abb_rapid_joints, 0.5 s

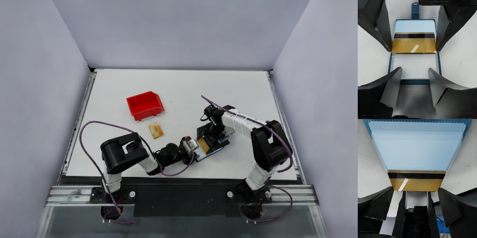R joints 27 99 62 -54 -8 89, 230 -117 36, -7 12 -99, -88 -48 0, 85. L joints -62 110 28 64 0 0, 203 -72 23, 46 -84 -31, -88 -48 0, 50. Camera -164 9 946, 51 0 -86, 0 -100 0
T_ROB_R: MoveAbsJ [27.4,98.9,62.0,-54.1,-7.9,88.9], vmax, fine, tool0;
T_ROB_R: g_MoveTo 84.8;
T_ROB_L: MoveAbsJ [-62.3,109.6,28.3,63.7,-0.4,-0.4], vmax, fine, tool0;
T_ROB_L: g_MoveTo 49.9;

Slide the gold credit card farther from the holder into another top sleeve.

T_ROB_R: MoveAbsJ [26.6,99.8,61.3,-52.8,-7.7,87.9], vmax, fine, tool0;
T_ROB_R: g_MoveTo 81.1;
T_ROB_L: MoveAbsJ [-62.3,110.2,28.3,61.7,-0.4,-0.4], vmax, fine, tool0;
T_ROB_L: g_MoveTo 50.0;
